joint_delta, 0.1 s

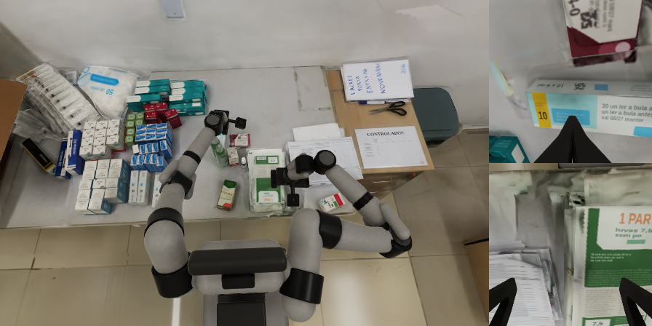R joints -4 72 -6 -141 -24 -50 -92, 314 -179 146, 1 1 -100, 1 100 1, 89. L joints -42 2 -35 -55 -54 18 -72, 614 80 66, 17 -2 -98, -97 14 -17, 0. Camera -41 -17 1161, 40 0 -91, -2 -100 -1

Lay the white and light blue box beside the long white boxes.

L503489511520491484510501
